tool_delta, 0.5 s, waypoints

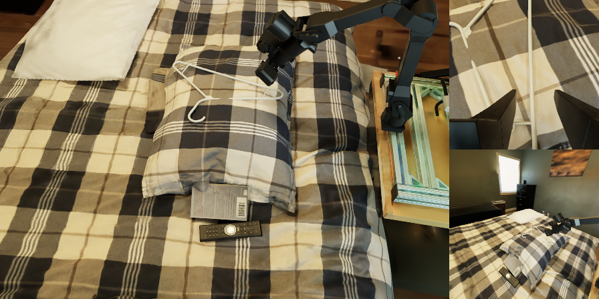R 119 808 912, -52 81 27, 46 -1 89, 37. Camera 1084, 0 80 60, 100 0 0

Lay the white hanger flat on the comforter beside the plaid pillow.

R486502548500500500501
